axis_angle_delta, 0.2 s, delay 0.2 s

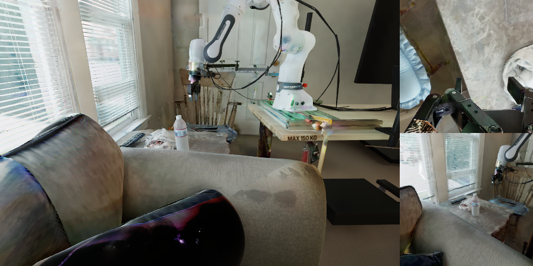R 509 -145 215, 8 9 -99, 42 90 11, 69. Camera 491 1132 469, -2 -94 -34, -100 2 0

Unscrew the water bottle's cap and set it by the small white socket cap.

position: 2.5 13.5 2.7; rotation: -0.09 0.12 -0.99 27.6; gripper: 6.8
